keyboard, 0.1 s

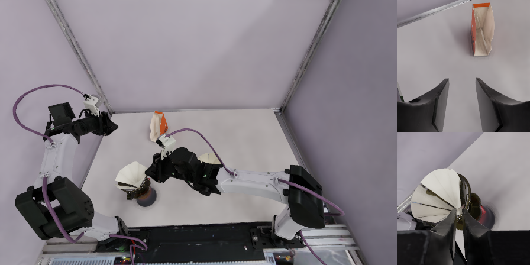R -188 569 302, -89 24 38, 45 48 76, 9. L -388 550 517, 36 43 83, 92 -1 -40, 39. Camera 808, -1 76 65, 100 1 0

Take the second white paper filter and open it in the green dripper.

R> d5 r3 s4 x1
